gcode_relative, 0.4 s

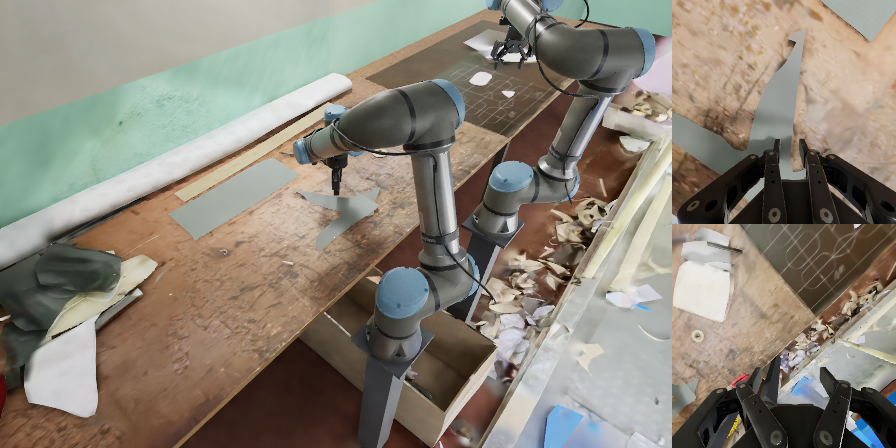R 246 -714 357, -1 0 -100, -70 -72 0, 87. L 505 -40 42, 0 0 -100, 60 -80 0, 32. Camera -257 819 962, 48 -54 -69, -75 -67 0

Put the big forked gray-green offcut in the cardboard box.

T1 G91 G1 X0.0 Y0.0 Z0.0 A0.0 B0.0 C0.0 S87.6
T2 G91 G1 X0.4 Y-1.6 Z-13.0 A-0.1 B-0.2 C-3.1 S31.8
